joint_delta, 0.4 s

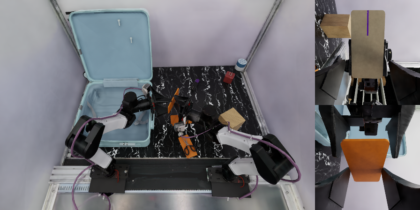R joints 35 73 28 44 -28 -90, 294 -32 241, 44 90 -2, 2 2 100, 61. L joints -27 88 38 48 44 -90, 276 4 241, 32 -95 -1, 1 -1 100, 87. Camera -197 10 958, 55 5 -83, 4 -100 -4

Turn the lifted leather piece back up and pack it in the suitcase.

R500500500500500500459 L499496498493491500459
